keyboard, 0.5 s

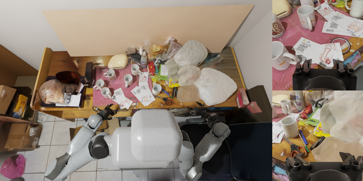R 458 1145 296, -34 59 74, 90 -2 43, 89. L -203 1185 291, 35 73 59, 82 7 -57, 59. Camera 1320, -2 94 35, 100 2 0

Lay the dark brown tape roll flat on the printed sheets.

L> d68 f29 w5 k6 e11 j3 x20
